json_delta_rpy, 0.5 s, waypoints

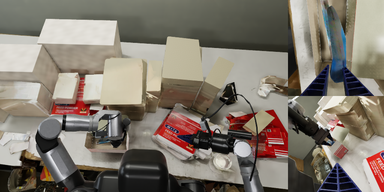R 280 -196 279, 28 91 -30, 65 -41 -65, 0. L 292 132 130, 2 13 -99, 100 3 2, 29. Camera 9 -31 1242, 45 2 -89, 3 -100 0

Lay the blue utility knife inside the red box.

{"right": {"position": {"x": 0.2, "y": 0.1, "z": 0.2}}, "left": {"position": {"x": -5.0, "y": 3.0, "z": -76.4}, "rotation": {"roll": 0.0, "pitch": 0.7, "yaw": 0.0}, "grip": 0.15}}
